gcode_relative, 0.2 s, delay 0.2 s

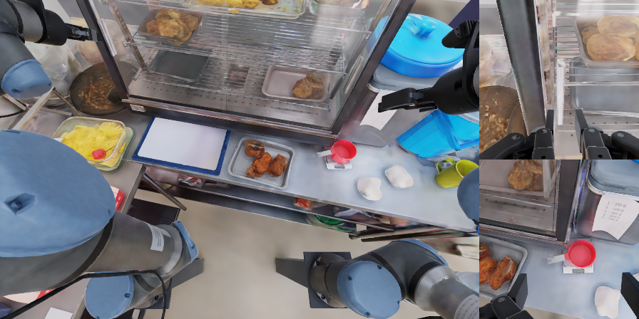R 375 -364 416, 47 -1 -88, 0 -100 1, 87. L 668 442 394, 75 -16 -64, -21 -98 1, 22. Camera 75 2 767, 43 0 -90, 0 -100 0

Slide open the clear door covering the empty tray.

T2 G91 G1 X8.6 Y-1.7 Z-10.0 A0.0 B0.0 C0.0 S21.9
